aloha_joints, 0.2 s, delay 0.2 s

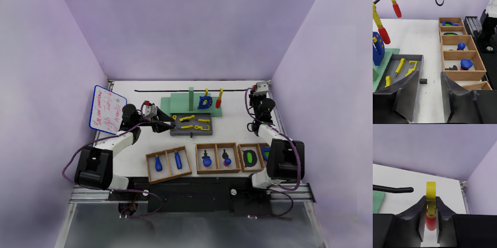R joints -7 87 45 42 -6 -14, 471 -349 227, 100 -2 0, -1 -97 23, 12. L joints -11 82 40 44 78 -2, 277 80 226, 2 -100 0, -100 -2 0, 34. Camera -165 7 950, 52 1 -86, 0 -100 -1
[-0.196, 1.438, 0.695, 0.774, 1.356, -0.039, 0.39, -0.120, 1.516, 0.782, 0.734, -0.099, -0.239, 0.13]

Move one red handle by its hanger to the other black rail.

[-0.211, 1.440, 0.705, 0.764, 1.344, -0.038, 0.39, -0.135, 1.395, 0.758, 0.558, -0.119, -0.190, 0.00]
